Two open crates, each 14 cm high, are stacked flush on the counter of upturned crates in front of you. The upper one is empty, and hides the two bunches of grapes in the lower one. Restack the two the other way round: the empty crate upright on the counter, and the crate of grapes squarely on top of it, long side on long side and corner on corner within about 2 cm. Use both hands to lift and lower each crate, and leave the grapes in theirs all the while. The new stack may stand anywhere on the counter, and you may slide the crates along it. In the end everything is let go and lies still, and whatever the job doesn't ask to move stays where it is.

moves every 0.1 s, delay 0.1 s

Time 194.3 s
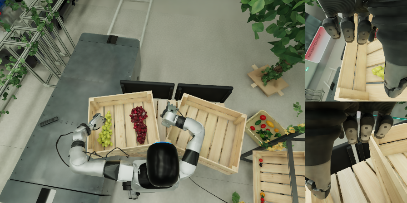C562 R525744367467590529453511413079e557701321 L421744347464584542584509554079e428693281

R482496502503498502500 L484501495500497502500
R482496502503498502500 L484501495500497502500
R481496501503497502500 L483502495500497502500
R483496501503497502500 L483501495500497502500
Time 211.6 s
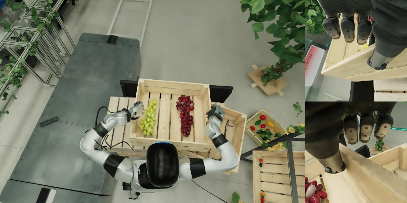C562 R587721355473587541433513427025e586691284 L482721357473583549594510533012e436694301

R509481505508499498490 L509483510507498499490
R509481505509499498490 L509484510507498499490
R511482504509499498490 L510484510507498499490
R514481502508499497490 L514483510508499499490
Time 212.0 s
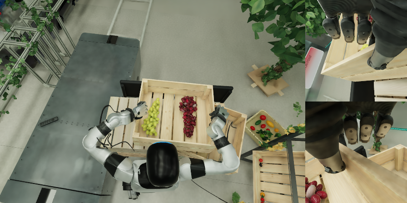C562 R592721353474587541431513429024e587692282 L486721357474583549594511532012e438695304

R514480503508499497490 L514483511508499499490
R514480503508499497490 L514483511508499499490
R514482502508499497490 L514483511507499499490
R514482502508499497490 L514483510507499499490
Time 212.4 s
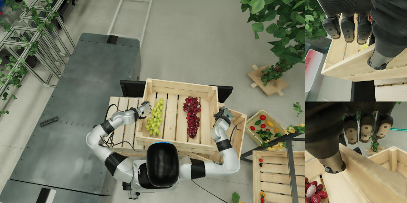C562 R597721351475587542429513431024e588694279 L492721357476583550595510529012e441696307

R514482502508499496490 L514484510507499499490
R510481504508498496490 L510484509507498498490
R510481503508498496490 L511484509507498498490
R512482502508499496490 L512483509507498498490
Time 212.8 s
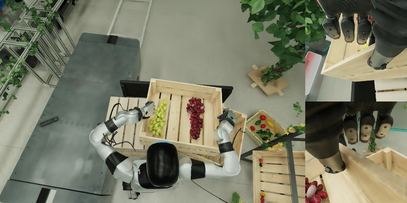C562 R601721349475587543427512432024e588696277 L496721357477583551596510527012e444697310

R514481502508499496490 L515483510507499498490
R515481502507499496490 L515483510507499498490
R515481501507499496490 L516483510507499498490
R515482500507500496490 L516483510507499498490
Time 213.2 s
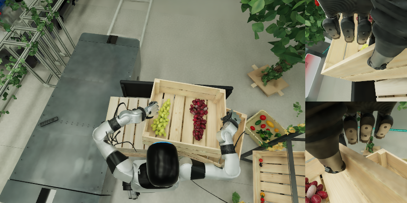C562 R607721347476587543425512434024e588697275 L502721358478583551596510525012e447697312

R515482500507500496490 L516483510507499498490
R515482500507499496490 L515484509507499498490
R510482502507498496490 L511483509507498498490
R510483502507498496490 L511483509507498498490
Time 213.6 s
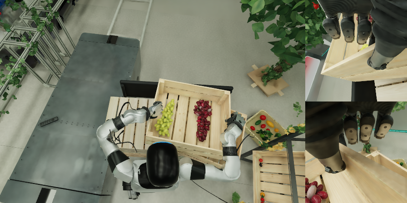C562 R612721344477587544423512437024e588698273 L507721358480583552597510522012e451697315

R511483501507499496490 L513483509507499498490
R514483500507499496490 L515483509507499498490
R514483499506499495490 L516483509507499498490
R515483499506499495490 L516483509507499498490
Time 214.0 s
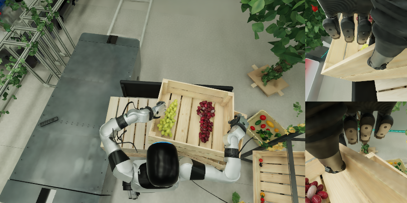C562 R616721342478586545422512439024e588699272 L512721358481583553598510520012e455698317

R515483499506499495490 L517484509506499498490
R514483499506499496490 L516483509507499498490
R514484499506499496490e499495497 L516483509506499498490
R509484502506498496490e499494498 L511484509507499498490
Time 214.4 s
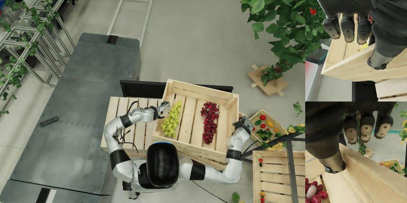C562 R621721338480587545420512441024e588699271 L518721358482583553598510517012e459697318

R509484502507498496490 L511483510507499497490
R509480503509499497490 L512481511508498497490
R512482501508499497490 L515482510507499497490
R513484499507499497490 L516484509506499497490
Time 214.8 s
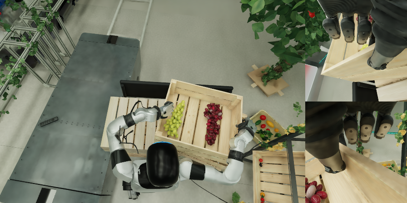C562 R625721336482587546419513443024e588698270 L522721358484583554598510514012e463697320

R514485498506499497490 L517484508506499497490
R514485497506499496490 L518483508506499498490
R514486497506499496490 L517484508506500498490
R513486498506499496490 L516484509506499497490
